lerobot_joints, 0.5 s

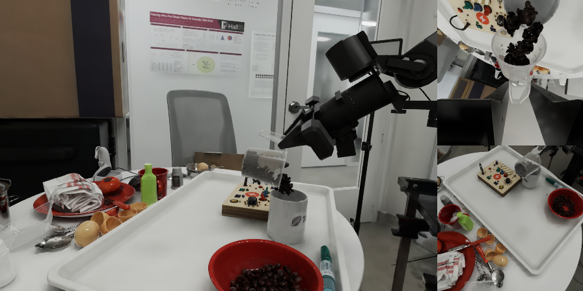R joints -8 80 29 18 -1 159, 372 -50 222, 83 -10 -56, -8 95 -29, 20. Camera 286 486 305, 39 -90 -18, -91 -40 2
{"j1.pos": -8.1, "j2.pos": 80.3, "j3.pos": 28.8, "j4.pos": 17.7, "j5.pos": -0.9, "j6.pos": 159.2, "grip.pos": 24}

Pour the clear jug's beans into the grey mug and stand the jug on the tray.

{"j1.pos": -9.7, "j2.pos": 80.0, "j3.pos": 18.0, "j4.pos": 36.9, "j5.pos": -1.1, "j6.pos": 166.7, "grip.pos": 0}
